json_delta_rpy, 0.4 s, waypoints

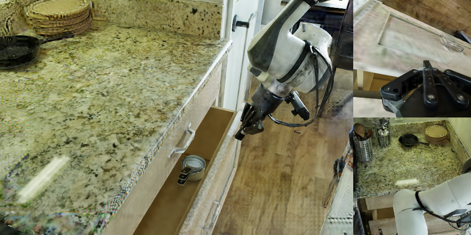R 398 -236 -202, 33 28 -90, -56 82 5, 0. Camera 159 443 379, 45 -67 -59, -83 -56 0

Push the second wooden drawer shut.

{"arm": {"position": {"x": 75.7, "y": 4.0, "z": -12.5}, "rotation": {"roll": 13.3, "pitch": -0.7, "yaw": -26.8}}}
